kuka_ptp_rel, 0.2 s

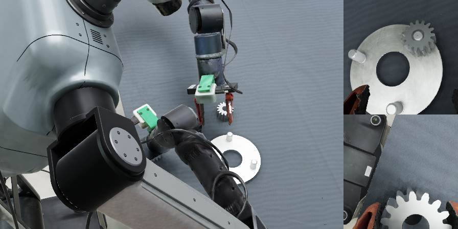R joints -7 159 -41 -47 -87 1, 137 7 34, -13 39 -91, 95 32 0, 42. L joints -13 145 -53 27 50 29, 288 5 98, -7 -66 -75, -88 40 -27, 58. Camera -2 -611 1049, 17 56 -81, 96 -28 0

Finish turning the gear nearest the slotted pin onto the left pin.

R: PTP_REL {A1 1.62, A2 0.38, A3 1.57, A4 1.34, A5 -0.83, A6 2.01}
R: GRIP(0.0)
L: PTP_REL {A1 -0.02, A2 -0.45, A3 0.53, A4 0.68, A5 0.01, A6 0.22}
L: GRIP(58.1)
